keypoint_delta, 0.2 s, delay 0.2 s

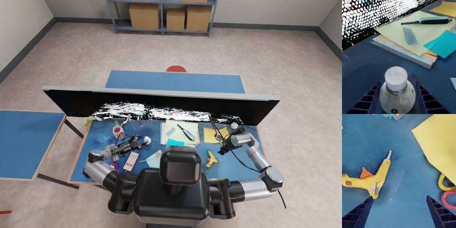R 404 1150 444, -25 95 19, 60 0 80, 80. L -199 1200 538, 77 32 55, 58 0 -81, 52. Camera 1275, 1 83 55, 100 -1 0

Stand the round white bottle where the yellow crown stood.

R500500500497500496503500504 L481447489509497490494497510
